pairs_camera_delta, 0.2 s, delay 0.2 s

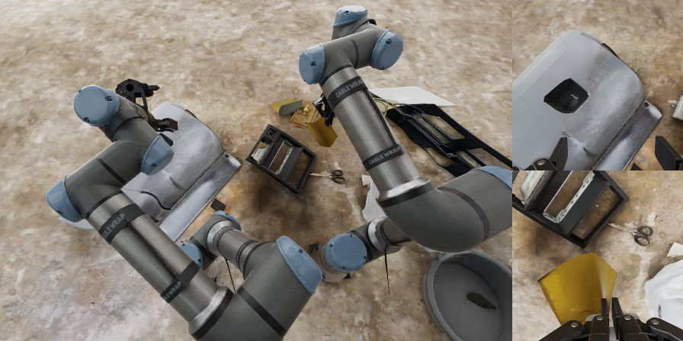R 244 -165 815, 4 70 72, 97 -20 14, 8. L -307 -127 760, -3 -1 100, 100 -7 3, 88. Camera 1047, 0 -47 -88

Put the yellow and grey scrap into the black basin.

R: position x=+62 y=-1 z=+11 rotation rx=+0.1 ry=+4.1 rz=+7.7 grip=-8 | L: grip=+1
